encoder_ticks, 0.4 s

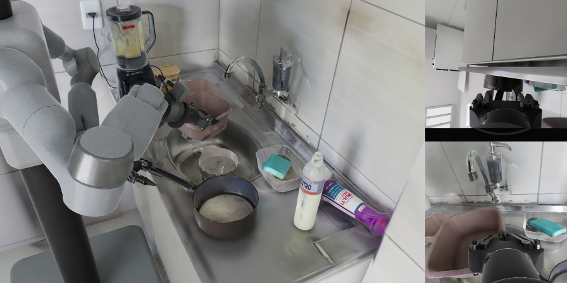R joints 12 19 -66 130 102 -6 41, 510 -128 196, 76 34 -56, 29 -94 -17, 4. L joints 24 -58 84 -100 148 27 43, 301 -148 46, 60 -79 -10, 79 61 -9, 47. Camera 112 -1018 838, 32 74 -59, 92 -40 0
2185,2259,1302,3526,3210,1981,2512,4,2316,1383,3005,905,3737,2356,2538,47

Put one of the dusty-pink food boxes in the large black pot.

2168,2143,1287,3557,3194,2003,2478,0,2316,1383,3005,905,3738,2356,2538,48
